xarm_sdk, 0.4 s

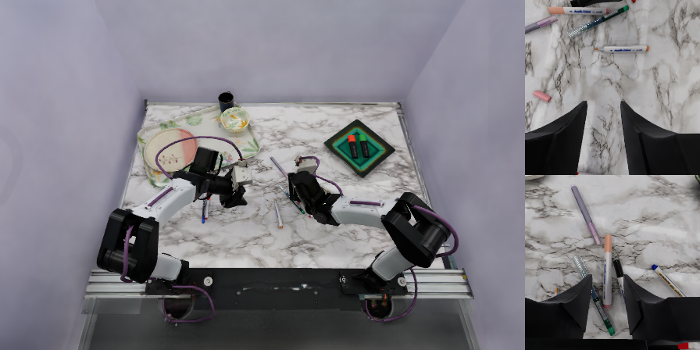R 318 -83 65, 83 14 -54, 18 -98 3, 41. L 256 105 105, 11 -82 -56, -99 -15 3, 42. Camera -160 54 966, 50 -1 -87, 0 -100 1
right.set_servo_cartesian([318.1, -82.7, 64.9, 176.9, -57.5, 13.1])
right.set_gripper_position(417)
left.set_servo_cartesian([255.6, 105.1, 104.7, 176.7, -55.7, -78.4])
left.set_gripper_position(427)

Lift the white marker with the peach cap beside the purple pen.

right.set_servo_cartesian([320.6, -80.2, 71.3, 178.5, -58.9, 11.7])
right.set_gripper_position(426)
left.set_servo_cartesian([242.1, 99.3, 118.9, 178.4, -59.4, -88.4])
left.set_gripper_position(470)
